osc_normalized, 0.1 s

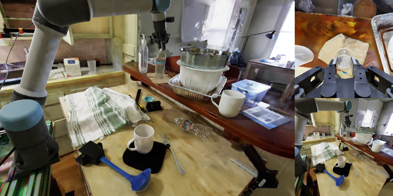R 741 130 371, 26 2 -97, 10 -100 0, 26. Camera 103 -602 495, 53 71 -46, 82 -58 5

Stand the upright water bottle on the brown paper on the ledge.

[0.006, 0.001, 0.001, 0.000, 0.000, 0.000, 0.88]
